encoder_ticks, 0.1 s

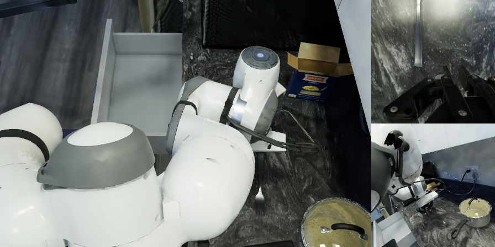R joints -48 54 68 -130 -72 128 -18, 467 209 57, 2 1 -100, -100 7 -2, 20. Camera 320 -312 981, 0 54 -84, 100 -1 0
1506,2660,2826,570,1230,3506,1843,20

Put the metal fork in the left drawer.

1501,2654,2829,607,1269,3449,1812,20
